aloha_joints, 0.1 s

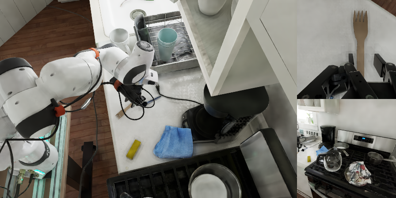R joints -25 20 55 -125 -22 116 4, 417 212 30, -23 -20 -95, -66 75 1, 40. Camera 473 -337 1136, 3 45 -89, 100 -6 0
[-0.434, 0.343, 0.964, -2.180, -0.389, 2.031, 0.072, 0.45]

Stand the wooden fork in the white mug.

[-0.419, 0.371, 0.946, -2.186, -0.417, 2.051, 0.087, 0.44]
